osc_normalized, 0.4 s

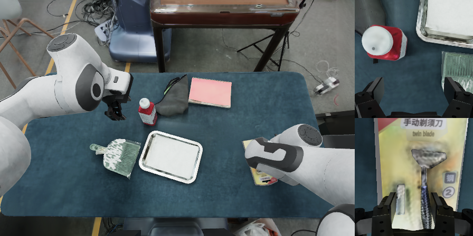R 403 -419 23, 0 0 -100, -16 99 0, 40. L 559 149 220, -2 -18 -98, -99 16 -1, 70. Camera 244 -38 860, 39 -1 -92, -2 -100 0

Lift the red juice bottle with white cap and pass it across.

[0.002, 0.003, -0.001, 0.000, 0.000, 0.000, 1.00, 0.100, -0.169, 0.022, 0.127, -0.007, 0.040, -0.66]
